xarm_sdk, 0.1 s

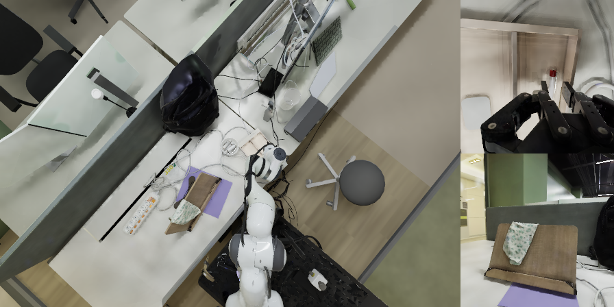R 343 -548 36, 2 20 -98, 16 97 20, 30. Camera 484 -412 1295, 4 -5 -100, -77 -64 0
arm.set_servo_cartesian([343.3, -548.5, 36.1, 168.7, -0.7, 170.6])
arm.set_gripper_position(284)

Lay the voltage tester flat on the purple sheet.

arm.set_servo_cartesian([344.5, -552.4, 27.3, 169.6, -0.3, 170.6])
arm.set_gripper_position(288)
